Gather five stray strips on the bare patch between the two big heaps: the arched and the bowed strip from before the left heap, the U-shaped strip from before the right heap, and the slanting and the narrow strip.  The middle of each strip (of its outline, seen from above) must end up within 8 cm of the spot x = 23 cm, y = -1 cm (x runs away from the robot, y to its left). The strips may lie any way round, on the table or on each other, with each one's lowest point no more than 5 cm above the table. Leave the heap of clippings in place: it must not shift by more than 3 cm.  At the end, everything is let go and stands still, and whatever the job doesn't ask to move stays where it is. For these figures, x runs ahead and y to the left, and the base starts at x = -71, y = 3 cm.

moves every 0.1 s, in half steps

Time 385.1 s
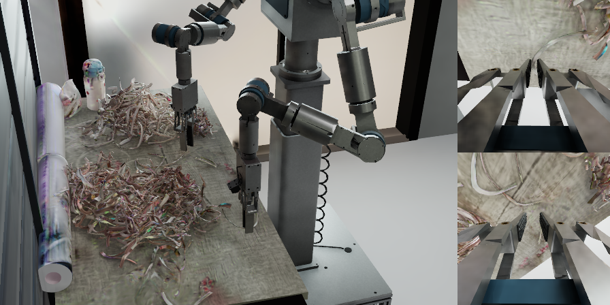C531 R474760697501600500556500583026e500687766 L517760591501600500473500596011e589694585 E500545

R587486481500522500500e536512492
R567488484500514500500
R536492492500508500500
R509496496
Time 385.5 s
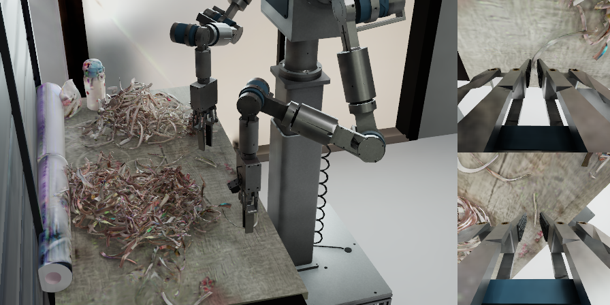C531 R486757693501600499563500578026e506689764 L517760591501600500473500596011e589694585 E500545

R500500500
hold
hold
R500534508500496500500
R499570516500492500500
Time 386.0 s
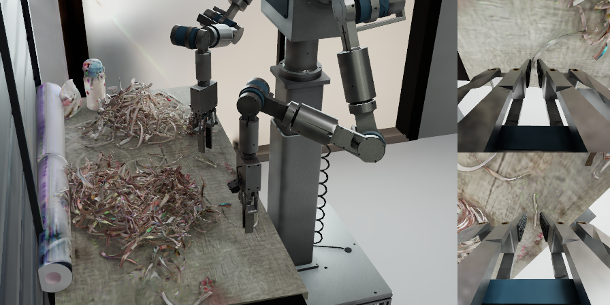C531 R486762694501600499561500579026e507690766 L517760591501600500473500596011e589694585 E500545

R502570515
R503556505
R500532500
R500516500e487500509
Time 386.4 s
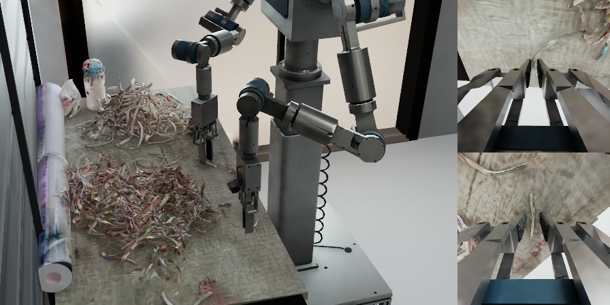C531 R486772695501600500560500580026e509692768 L517760591501600500473500596011e589694585 E500545

R500506500e485498508
hold
hold
hold
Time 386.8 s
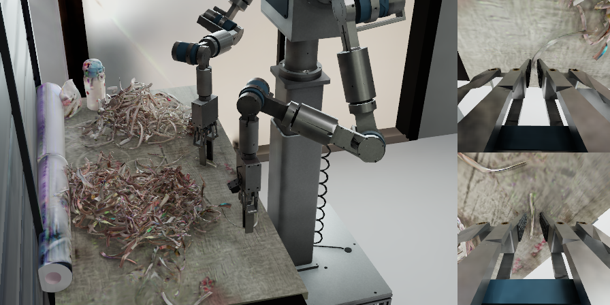C531 R486773695501600500560500580026e507692769 L517760591501600500473500596011e589694585 E500545

R500498500498500499474
R500498500498500499474
R500500500500500500485
R501498498500500500495
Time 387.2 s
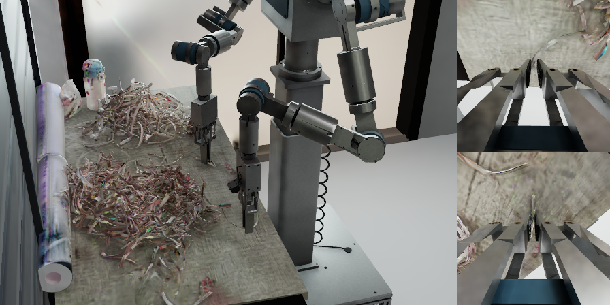C531 R486773695501600499560500580006e506692769 L517760591501600500473500596011e589694585 E500545

R500484500500500500495
R500472500500500500495e479494502
R500454500e475490501
R498442499
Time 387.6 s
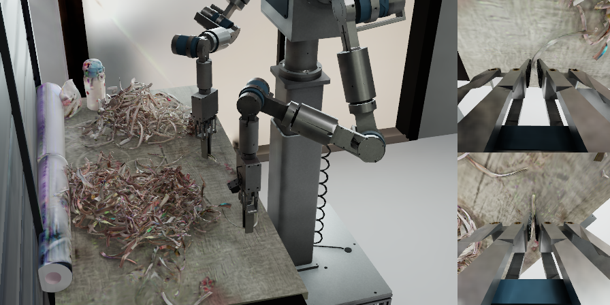C531 R486766695501600499560500580006e504691769 L517760591501600500473500596011e589694585 E500545

R498464499
R500490500
hold
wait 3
R458500502498494499495
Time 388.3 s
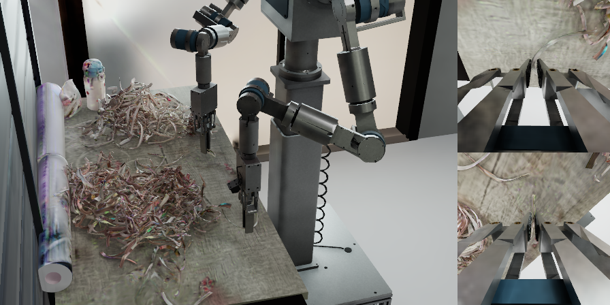C531 R485763696501600499559500581006e501689769 L517760591501600500473500596011e589694585 E500545

R415500505498488499495
R381500509500486500495
R366500509500484500495
R362498508499484502495
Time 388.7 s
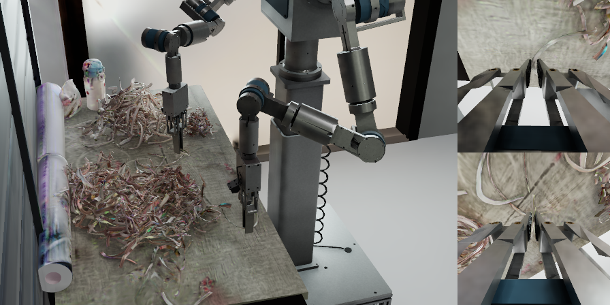C531 R460764697501600499549500587006e490682769 L517760591501600500473500596011e589694585 E500545

R367496507499484502495
R388502507497486503495
R409508505496490505495
R447522503498494501495
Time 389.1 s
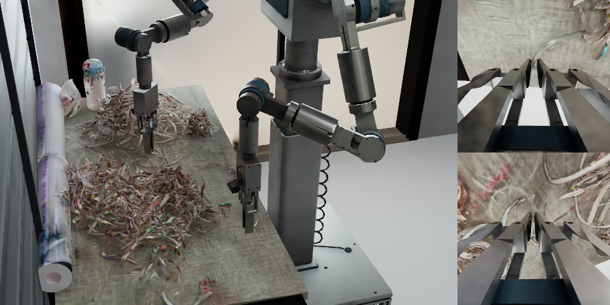C531 R438766699499600498541503591006e481674767 L517760591501600500473500596011e589694585 E500545

R477532500
R494522500
R498504499
hold
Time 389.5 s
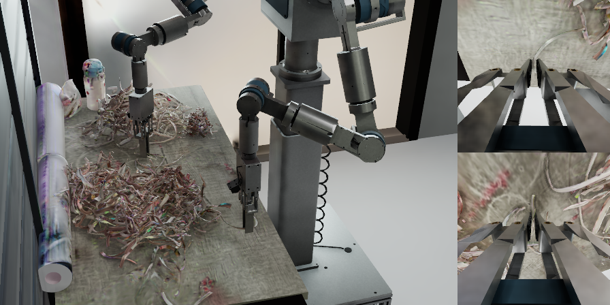C531 R436770700500600497541503591006e480673766 L517760591501600500473500596006e589694585 E500545

L502500501500500500492
hold
hold
R500500500499500502526 L497480532502500494500
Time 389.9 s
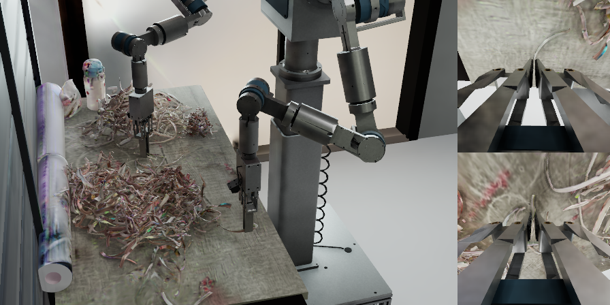C531 R436769700499600497540503591008e480673766 L517759593502600500473500596003e588695588 E500545

R500498500499500502526 L495462567503500490497
R503476503502500501521 L486472604502500492497e430550648
R505454506502500499505 L482488632500498494497e443530625
R518446530 L476496639498496499497
